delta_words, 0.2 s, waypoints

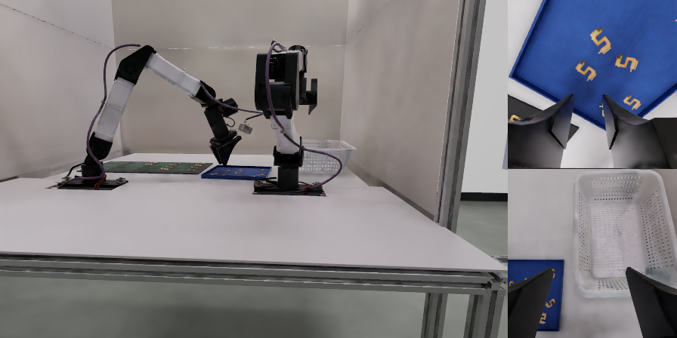R 149 -11 1114, 14 43 89, 99 0 -16, 94. L -113 178 1122, 35 92 19, 47 1 -88, 39. Camera 226, 0 18 98, 100 0 0

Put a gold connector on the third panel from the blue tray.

R right 0 tipaway 0 close 1 L right 32 up 3 near 14 cw 5 close 1
